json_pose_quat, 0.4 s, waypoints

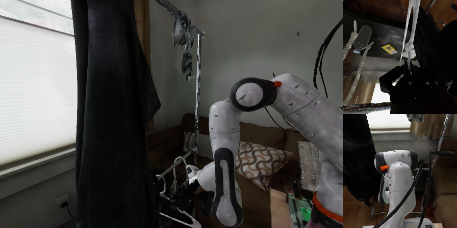R 553 119 293, 68 17 -72, -22 97 2, 7. Camera 219 591 840, 57 -80 -19, -82 -58 1
{"arm": {"position": [0.553, 0.119, 0.293], "rotation": [0.373, -0.101, 0.921, 0.050], "gripper": 0.007}}

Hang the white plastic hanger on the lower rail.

{"arm": {"position": [0.556, 0.117, 0.293], "rotation": [0.377, -0.105, 0.919, 0.045], "gripper": 0.000}}
